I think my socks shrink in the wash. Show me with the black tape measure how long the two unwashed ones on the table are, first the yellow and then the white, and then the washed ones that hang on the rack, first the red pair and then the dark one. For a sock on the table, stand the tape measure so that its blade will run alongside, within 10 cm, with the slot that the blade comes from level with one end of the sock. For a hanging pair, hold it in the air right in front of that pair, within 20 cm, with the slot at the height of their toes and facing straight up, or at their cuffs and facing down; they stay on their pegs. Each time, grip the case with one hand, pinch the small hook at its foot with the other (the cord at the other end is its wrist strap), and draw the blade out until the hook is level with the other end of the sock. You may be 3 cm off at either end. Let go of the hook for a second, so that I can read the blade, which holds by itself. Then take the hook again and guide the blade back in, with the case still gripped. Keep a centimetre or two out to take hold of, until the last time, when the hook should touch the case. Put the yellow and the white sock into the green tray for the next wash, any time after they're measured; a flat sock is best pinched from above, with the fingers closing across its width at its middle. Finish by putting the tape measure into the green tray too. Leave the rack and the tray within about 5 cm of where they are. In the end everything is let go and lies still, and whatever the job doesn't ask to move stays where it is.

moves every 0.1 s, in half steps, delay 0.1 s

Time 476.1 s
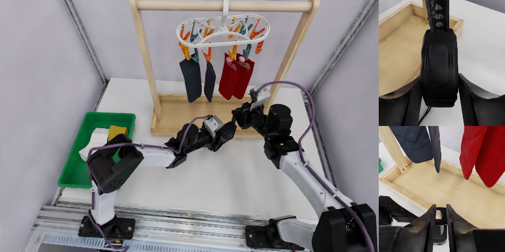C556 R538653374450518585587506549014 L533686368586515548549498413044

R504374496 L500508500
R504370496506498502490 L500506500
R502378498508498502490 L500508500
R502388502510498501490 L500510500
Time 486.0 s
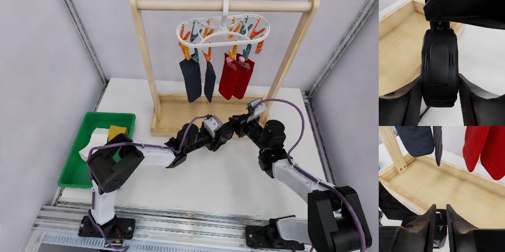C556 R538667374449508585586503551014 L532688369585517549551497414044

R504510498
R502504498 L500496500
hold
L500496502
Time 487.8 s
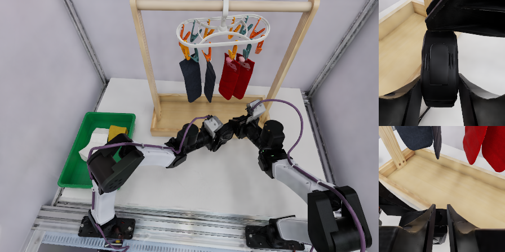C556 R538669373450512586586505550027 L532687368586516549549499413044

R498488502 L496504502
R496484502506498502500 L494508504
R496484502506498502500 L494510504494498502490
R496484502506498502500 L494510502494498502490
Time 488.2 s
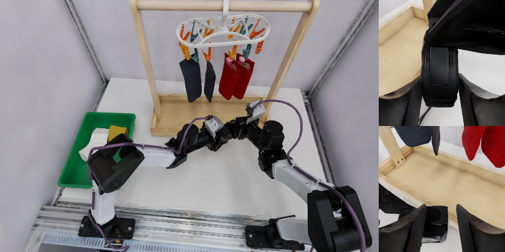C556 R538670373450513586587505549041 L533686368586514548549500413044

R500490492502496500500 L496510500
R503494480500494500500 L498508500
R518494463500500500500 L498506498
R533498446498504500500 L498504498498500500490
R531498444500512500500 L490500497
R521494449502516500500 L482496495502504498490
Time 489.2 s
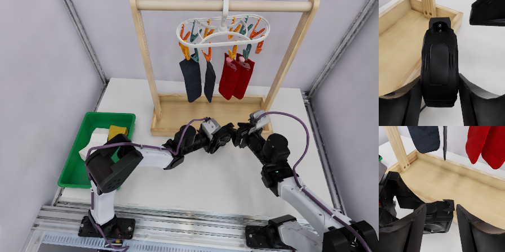C556 R535664361452506588588501548041 L529690367587518546547498412044

R446524501492508502500 L442480501506502494490
R432522502492506502500 L438484495506504494490
R444512501496504504500 L452486497506504496490
R444496507500504504500 L446490497506504496490
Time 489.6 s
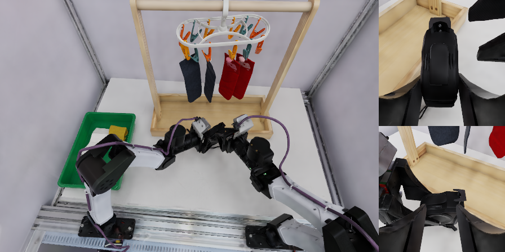C556 R524669359451511586587501550041 L521689367587517547548497412044

R439482511502504506500 L440494495508504496490
R437480513502502508500 L437496491506504498490
R437482515502500508500 L432496496506502498490
R457484522502502508500 L436494497508502498490
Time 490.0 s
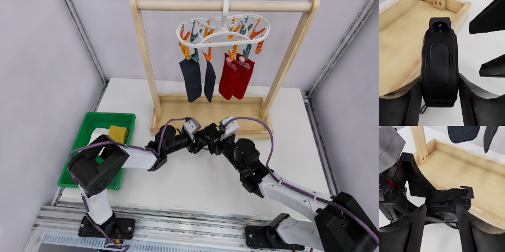C556 R514671357449513585586501552041 L513691367587517547548496412044

R465482526502504508500 L438496495508502498490
R475480521502502508500 L454496494508502500490
R479478519502502508500 L462498494508502500490
R485480519502502508500 L468496494508504500490
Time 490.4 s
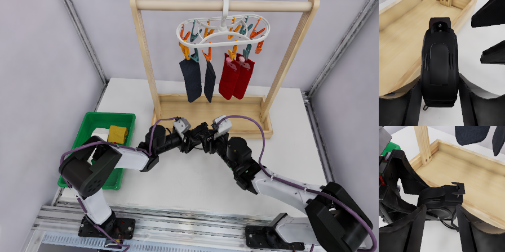C556 R510672359449513585586501552041 L505691368586516548549495413044

R485480521502502506500 L466500494506502502490
R487482519502502506500 L466500496506502502490
R489484519502504506500 L468500496
R489484517502502506500 L476502493
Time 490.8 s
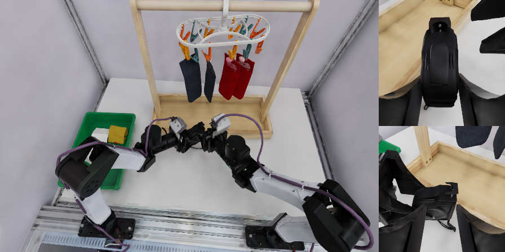C556 R509671361449513585586501552041 L501690368586516548549496413044

R489484517502502506500 L476506493504500502490
R489484517502502506500 L476506493
R489482517502502506500 L474506493
R491482515502502506500 L478502495
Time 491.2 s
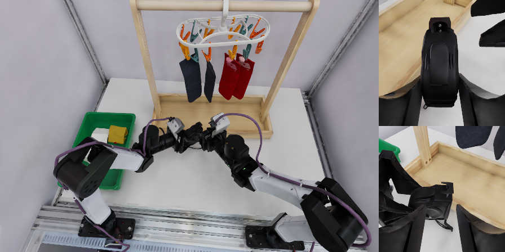C556 R509672362449513585586501552041 L499691368586516548549496413044

R493484514502502506500 L482500495
R493484512502502506500 L488498493
R493484512502502506500 L490500493
R492486508 L490502493
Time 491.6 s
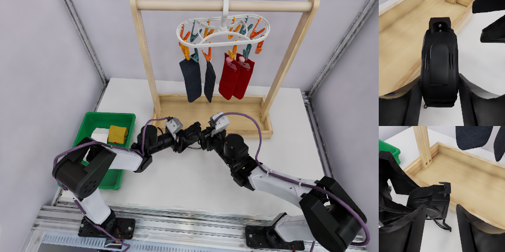C556 R508671362449512585586501552041 L498691368586516549550496414044

R496490506 L490502493
R500496502 L490502495
L494500496
hold
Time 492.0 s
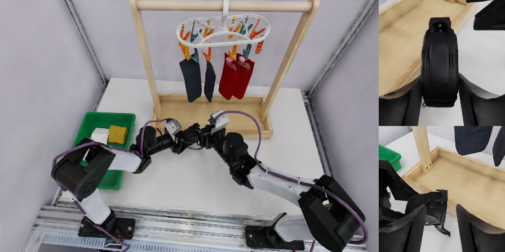C556 R507669363449511585586503551041 L497691368586516548549497413044

hold
hold
hold
hold
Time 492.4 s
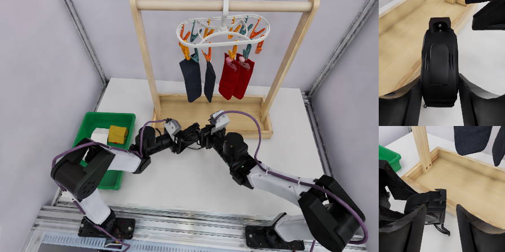C556 R508669363449510586586503551041 L496691368586515548549498413044

hold
R498502504
R494500506
R489498517
R483494525
R480494533
R478496533502500502500
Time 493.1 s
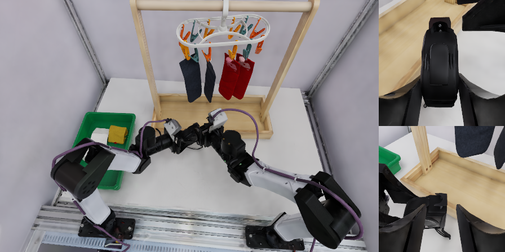C556 R506669366449511586586503551041 L496691368586515548549498413044

R483498523
R489502519
R491502517
R491502517
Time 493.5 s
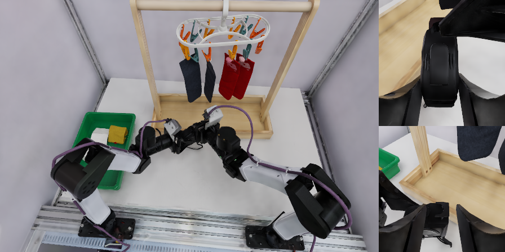C556 R503671369449511586586503551041 L496691368586515548549498413044

R493506514
R497508510
R499508510500500500500
R498506508
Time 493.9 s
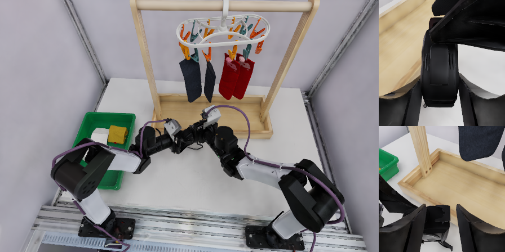C556 R502673371449511586586503551041 L496691368586515548549498413044

R500506508
R500502506
R500498504
R502496504
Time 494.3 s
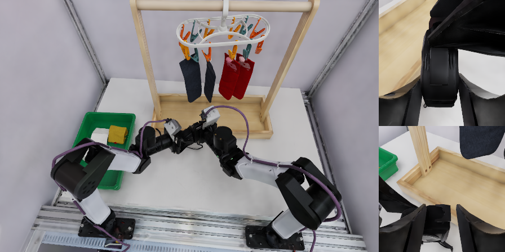C556 R501674372449512585586503551041 L496691368586515548549498413044

R502496504
R502496504
R502496504
R502498504
hold
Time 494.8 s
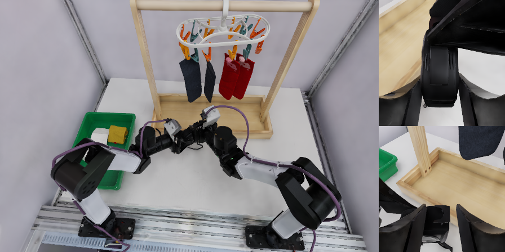C556 R502674372450511586586503550041 L496691368586515548549498413044

hold
hold
hold
R498500498500498500460
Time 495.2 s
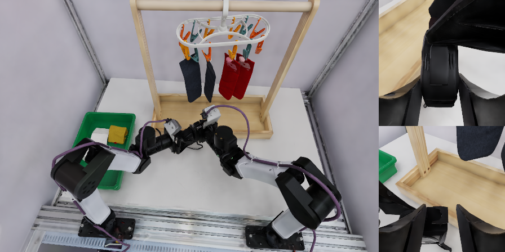C556 R502674372450511586587503550041 L496691368586515548549498413044

R498500498500498500460
R498500498500498500472
R500500500500498500487
R500500500500498500487
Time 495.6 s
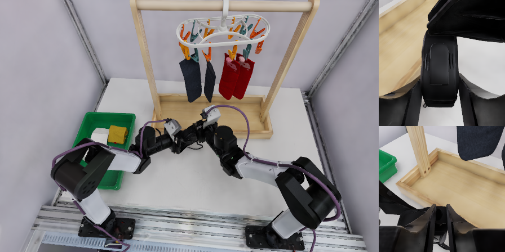C556 R502674372450511586586503550014 L496691368586515548549498413044

R500500498500500500487
R502504496496500496490
R504508494492500492490
R504494494489500491490
R506478492489500491490
